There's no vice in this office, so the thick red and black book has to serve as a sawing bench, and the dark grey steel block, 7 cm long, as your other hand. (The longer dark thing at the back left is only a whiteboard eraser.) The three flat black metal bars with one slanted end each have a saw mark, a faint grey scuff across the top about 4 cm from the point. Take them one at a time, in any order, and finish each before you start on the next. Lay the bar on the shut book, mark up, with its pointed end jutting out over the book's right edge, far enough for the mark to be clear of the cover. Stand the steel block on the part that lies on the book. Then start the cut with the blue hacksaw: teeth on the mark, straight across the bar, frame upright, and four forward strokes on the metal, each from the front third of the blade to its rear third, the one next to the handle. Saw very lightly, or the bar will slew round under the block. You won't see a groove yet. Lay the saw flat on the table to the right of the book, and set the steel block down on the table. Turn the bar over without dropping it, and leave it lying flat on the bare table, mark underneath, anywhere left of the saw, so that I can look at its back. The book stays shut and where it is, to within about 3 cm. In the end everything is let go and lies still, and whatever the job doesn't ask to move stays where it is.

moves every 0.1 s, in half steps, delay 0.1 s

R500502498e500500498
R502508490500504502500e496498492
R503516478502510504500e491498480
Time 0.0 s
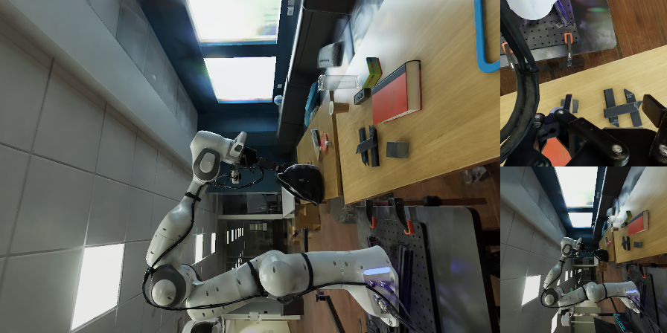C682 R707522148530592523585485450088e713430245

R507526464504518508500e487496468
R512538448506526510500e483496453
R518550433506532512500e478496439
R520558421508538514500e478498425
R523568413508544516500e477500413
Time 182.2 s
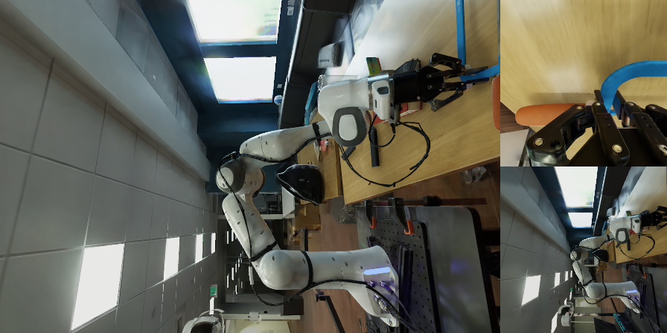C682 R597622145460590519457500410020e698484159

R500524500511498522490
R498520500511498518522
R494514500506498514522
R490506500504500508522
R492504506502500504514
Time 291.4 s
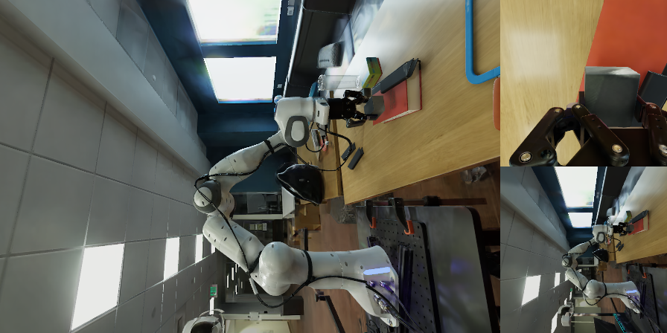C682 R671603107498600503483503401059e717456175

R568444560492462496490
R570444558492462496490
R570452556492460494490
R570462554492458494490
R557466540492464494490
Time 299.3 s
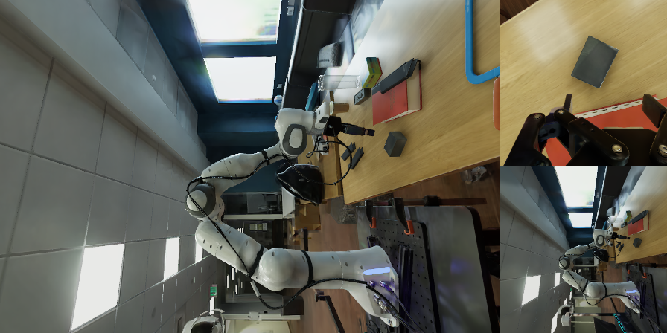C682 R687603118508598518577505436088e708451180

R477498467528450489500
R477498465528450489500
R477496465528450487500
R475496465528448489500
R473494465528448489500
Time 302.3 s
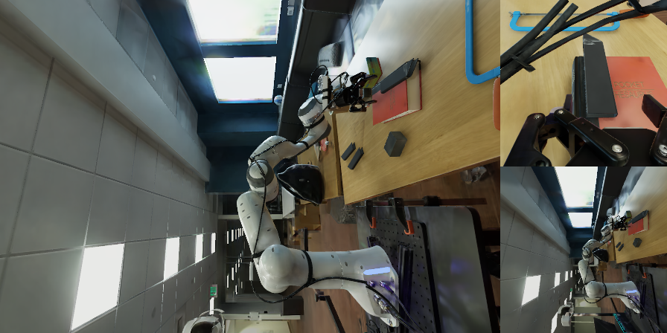C682 R666609084426553540546498589088e720503155

R493512480498494508500
R495508480496496508500
R496506486496496508500
R498506490496496508500
R498506494496496508500
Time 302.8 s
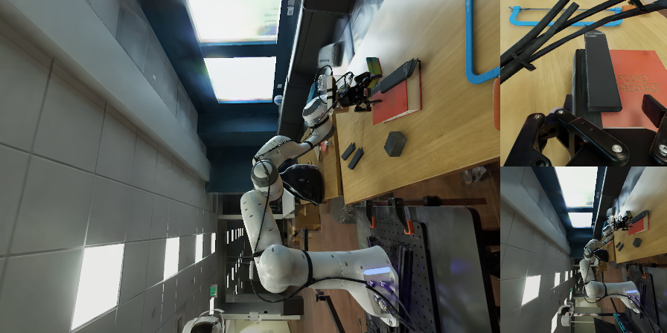C682 R666613084425553539545498589088e720507154

R498502494496498508500
R498498492496498508500
R498494492496498508500
R498490490496498508500
R500490488494498508500
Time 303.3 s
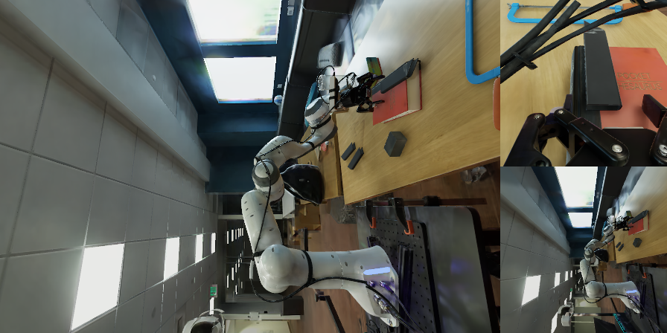C682 R666615085425553539545498589088e720508154

R498490488494498508500
R500490490496498508500
R500492492496498506500
R500496496
hold
hold
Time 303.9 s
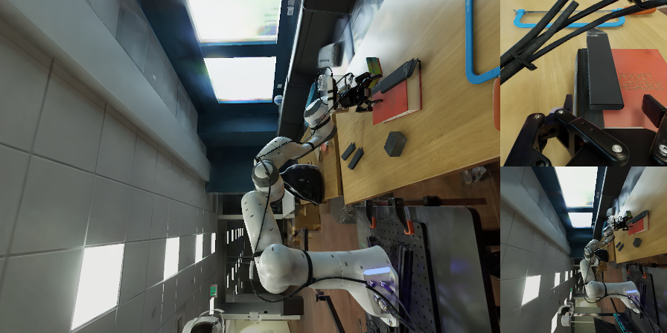C682 R666614083423551537544501590088e722508155

R496502502
hold
hold
hold
hold
R500500500500500498460
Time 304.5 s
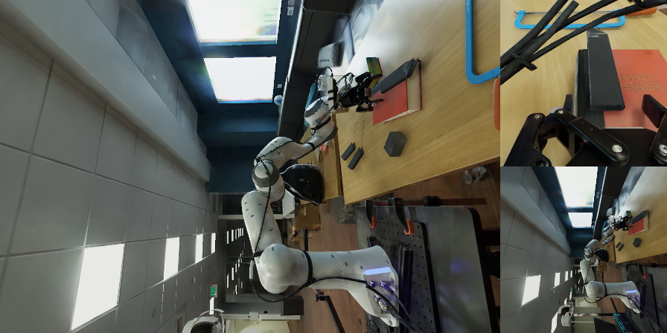C682 R666614083422551537544502590088e722508155

R500500500500500500460
R500500502502500500460
R500500502502500500460
R500500502502500500460
R500500502502500500460
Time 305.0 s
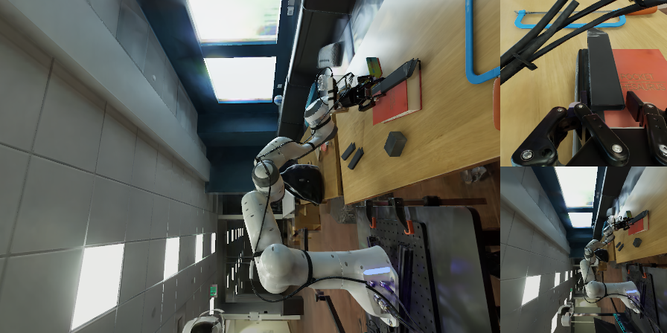C682 R666614083422551537544502590049e722508155

R500500502502500500460
R500500502502500500460
R500500502502500500460
R500500502502500500460
hold
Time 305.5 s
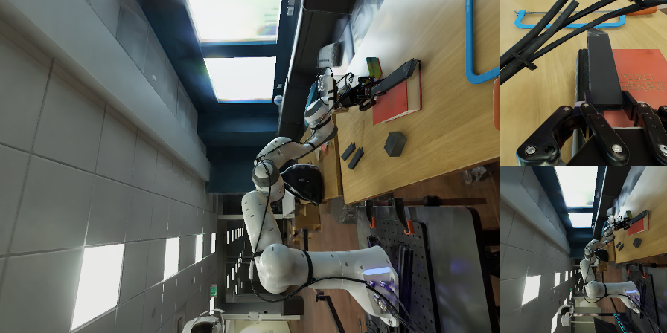C682 R666614083422551537544501590043e722507155

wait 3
R504466502498500492490
R508434502498498484490
R520402507491496472490
R534378513485494460490
R551366524481492453490
R563364540480492447490
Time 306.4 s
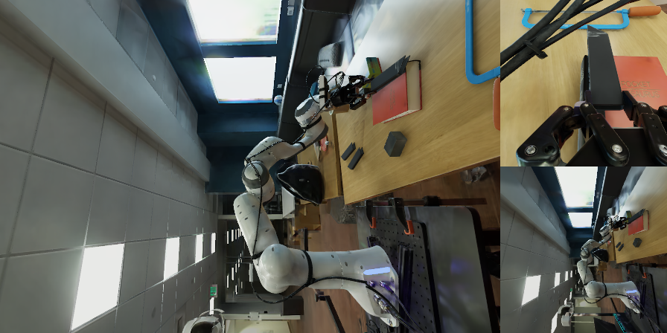C682 R667604080426559533541501591043e720495157

R584368555480488445490
R600376567480486443490
R614394575480484443490
R622408576482482441490
R616424575484482444490
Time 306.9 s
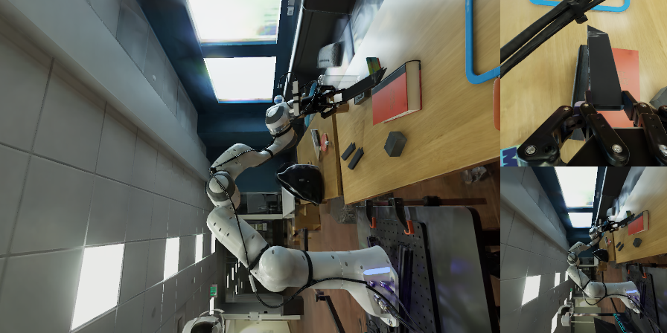C682 R681582082445581519533500595043e715463170

R606436571484482448490
R586450561487486456490
R584462557487488456490
R588468553489486454490
R573476546489490462490
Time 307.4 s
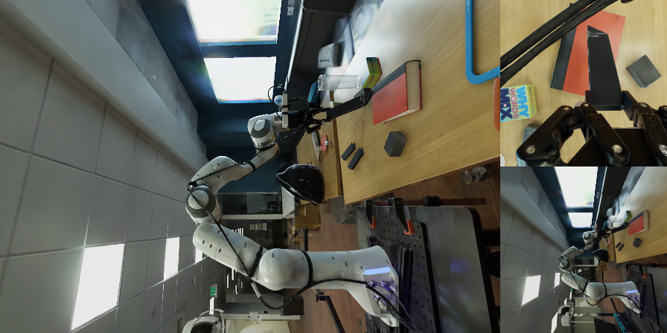C682 R699572089468594509522498598043e712447185

R577476546489488460490
R583476545489488458490
R571478540491490464490
R573480542491490462490
R579484542491488458490
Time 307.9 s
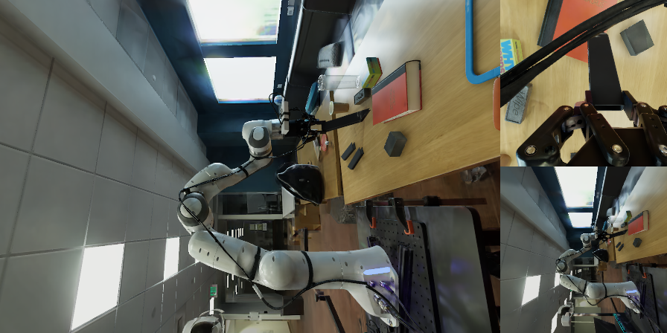C682 R713570094490599504512497599043e710442192

R567486536491490464490
R569488538491490464490
R573488538491490462490
R561488532491492468490
R565488534493492466490
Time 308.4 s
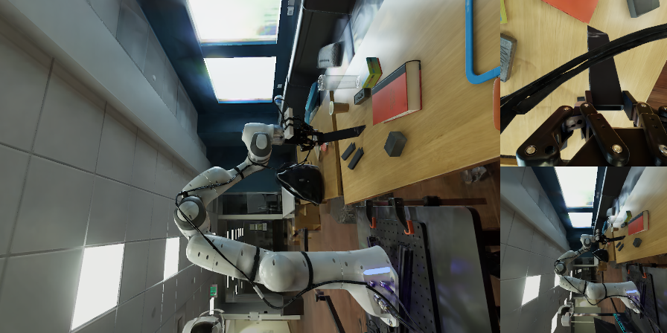C682 R728570099514599503502497600043e709440196

R571488536493490462490
R557488530493492468490
R561490532495492466490
R567494536497490464490
R557494532499492468490
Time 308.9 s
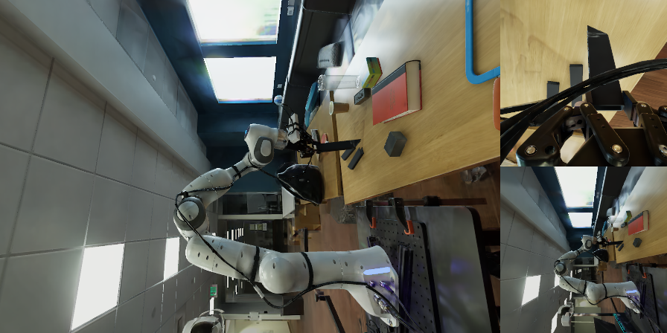C682 R742569103535594504493499600043e708439196

R561502534501492466490
R569508534505490464490
R559510528505492468490
R563516528505492464490
R569518524507492458490
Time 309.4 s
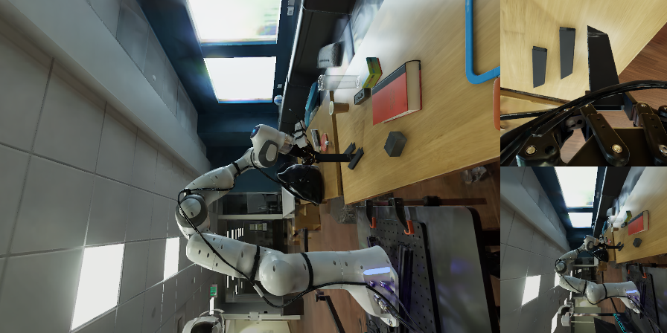C682 R755570109553584509484499599043e707441194

R569526520509492452490
R564534514510492448490
R558542510512494446490
R556544506512494446490
R520552493509498460490
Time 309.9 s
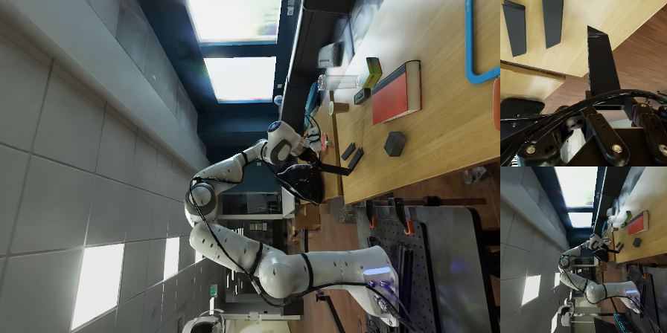C682 R767575114573566519475499597043e702448185

R483558482505502474490
R469546477504504486490
R451540477502504494490
R439538480500502500490
R429544482500502508490
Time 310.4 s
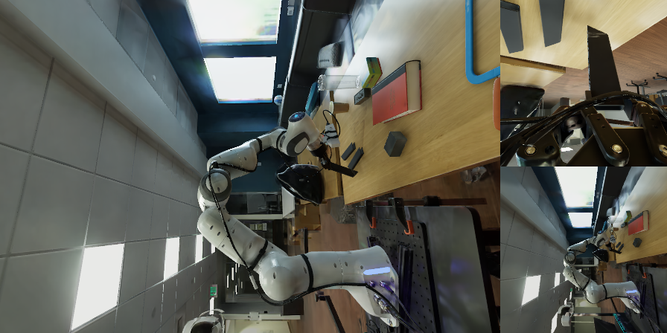C682 R765586112581555521475500597043e694459175

R425552484498500510490
R436548488498500510490
R438560488498500514490
R438572488498502516490
R442574488499502518490
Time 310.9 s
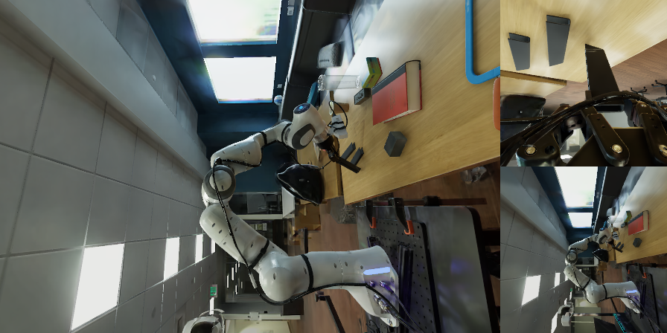C682 R752593109578559520474500597043e691463172

R442586488497502522490
R446596488495502524490
R450596488495502526490
R458600489493500528490
R466596491493500528490e515534474
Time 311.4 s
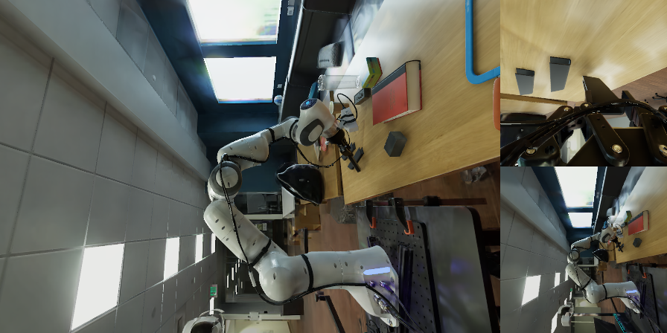C682 R743605107572567518475500597043e690468169

R472588493495500528490e517532477
R478570497497500524490
R482560499499502520490
R484550498499504520490
R484546498499504520490
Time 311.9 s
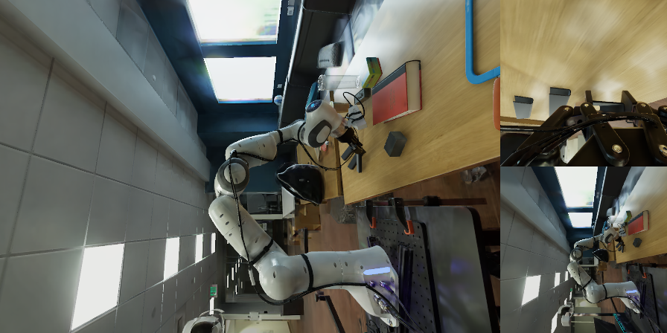C682 R740618105565575516474502596043e691474165

R486542500501504520490
R486538500501504518490
R486536500501504518490
R486536500500504516490
R484536500500504516490
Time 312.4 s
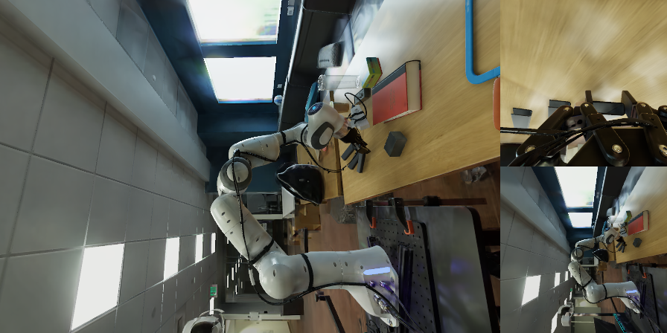C682 R739622105561578515473502596043e692475164

R486530502500504516490
R486524502502504514490
R486518502502504512490
R486514502502504512490
R486514502502504510490
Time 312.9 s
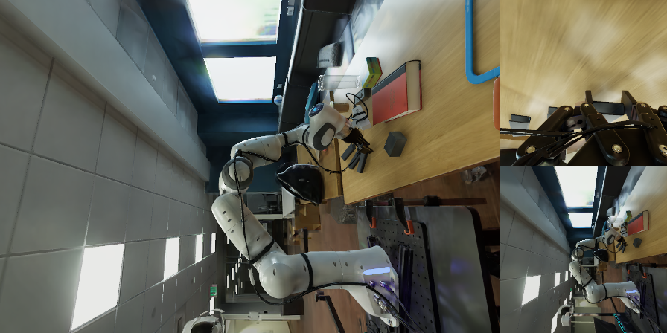C682 R739624105559579515473502596042e693477163

R486514502502504510490
R488512502500504510490
R492508502500504508490
R494504502
R496500504
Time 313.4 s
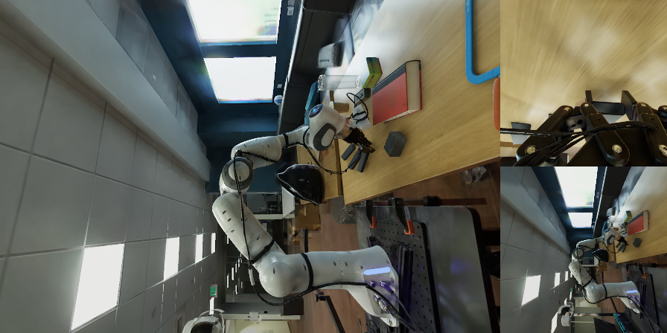C682 R738626105556582515475500597042e695477163

R498496504
R498496504
R500494504
R500494504
R500494504
R500494504
R500494502
R500494502
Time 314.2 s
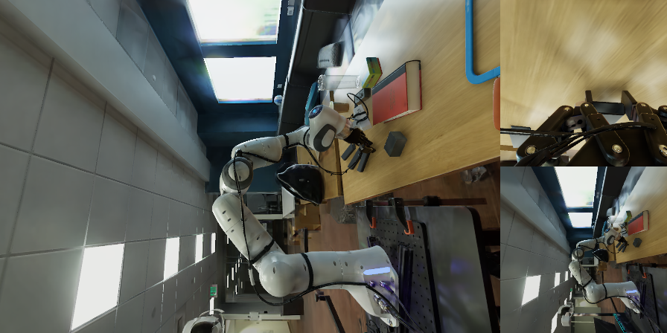C682 R737627105555582514476499597042e695477163

R500494500
R500494500
R500494500
R502496500
hold
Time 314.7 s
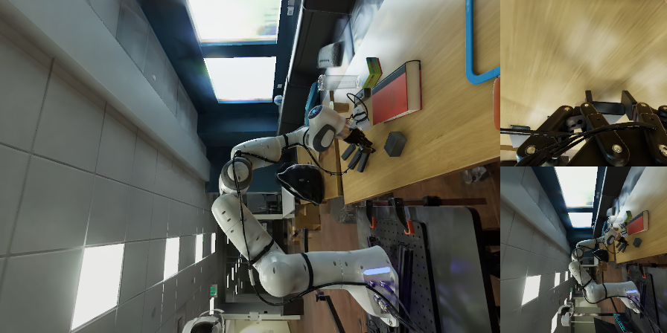C682 R737626105555582514476499597042e695476163

hold
hold
R504498500500498498524
R504498500500498498524
R504498498500498498524
R502498500500500498517
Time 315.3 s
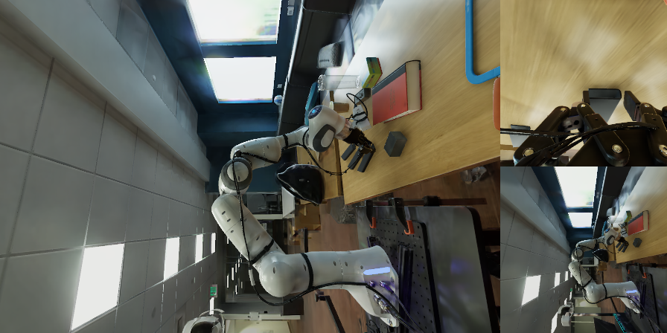C682 R737626105555582514475500597058e695476163

R500500500500500498507
hold
hold
hold
hold
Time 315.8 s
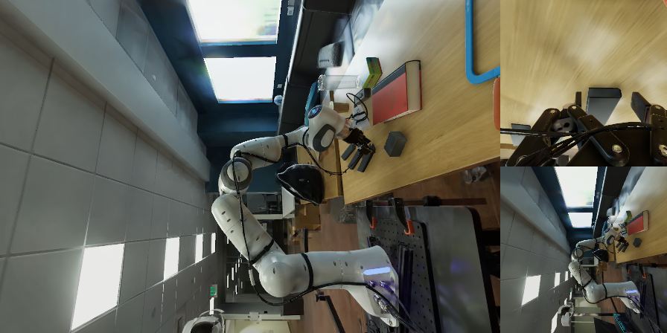C682 R737626105555582514475500597066e695475164

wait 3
R490460496
R480416493500500502500
R464378489498500510500
R452354491497500518500
R444344498497500528500
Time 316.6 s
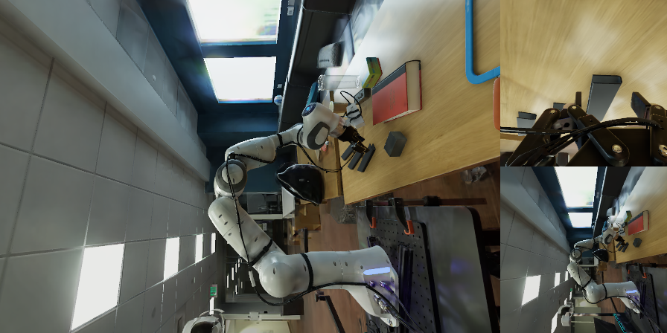C682 R735617103556582513475501597066e695470167

R442346506497500532500
R442352510497502536500
R444356510497502536500
R460400513499502528500
R476442515501502520500
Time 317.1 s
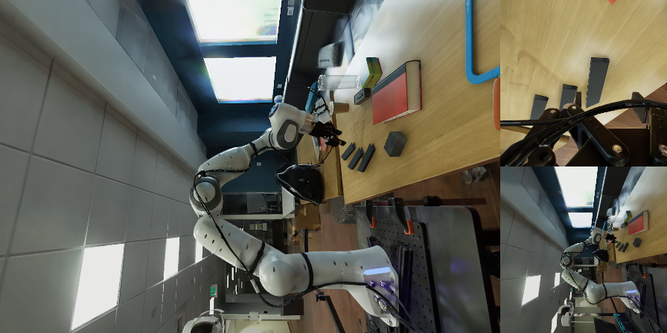C682 R725587100541591509474502597066e700451181

R486480514502502514500
R490502512502502510500
R492510508502502508500
R492506502502502508500
R496502498500502506500
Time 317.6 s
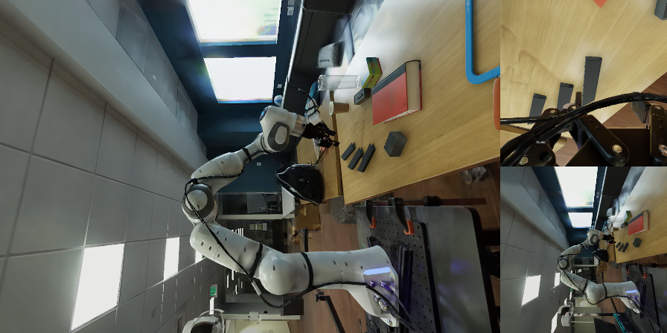C682 R723585102538592510474500597066e702447186

R500500494
R500498492
R498498492
R498498494
R498498496
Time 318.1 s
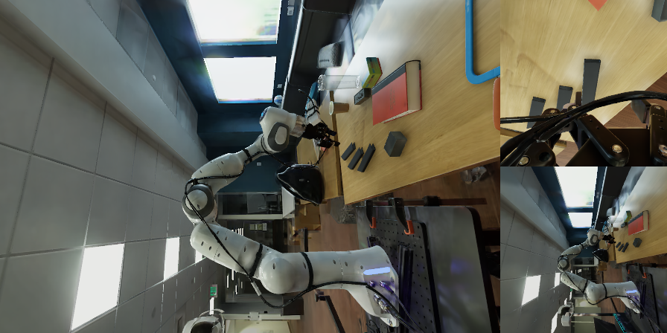C682 R724585102537593510475499597066e703447185

hold
hold
hold
hold
hold
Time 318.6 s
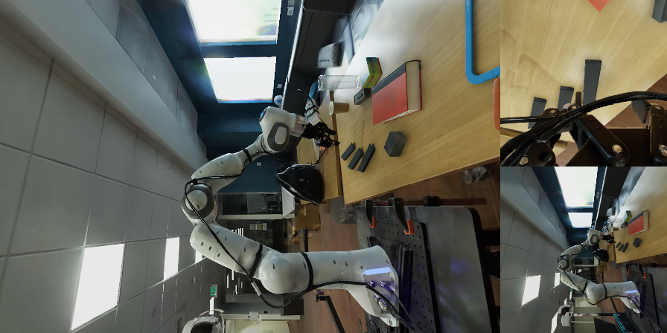C682 R723585102536593510475500597066e703447186

hold
hold
hold
hold
hold
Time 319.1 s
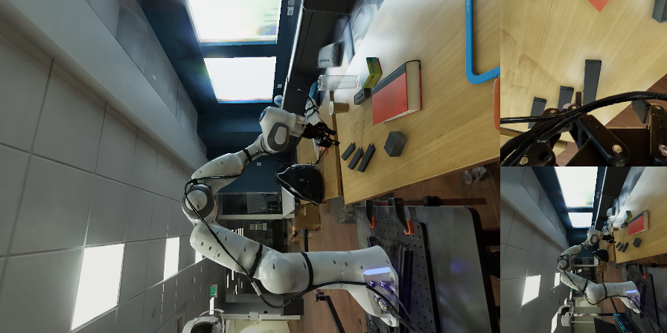C682 R723585102536593510475500597066e703447186

hold
hold
hold
hold
hold
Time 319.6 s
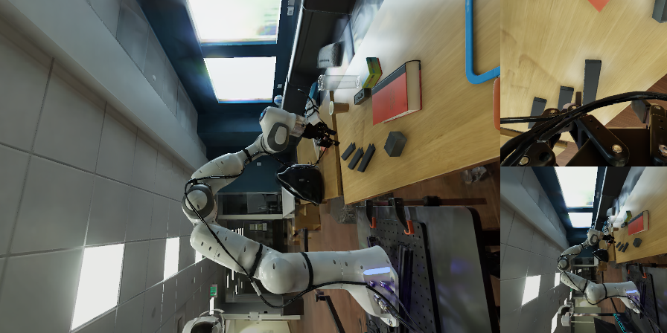C682 R723585102536593510475500597066e703447186

done
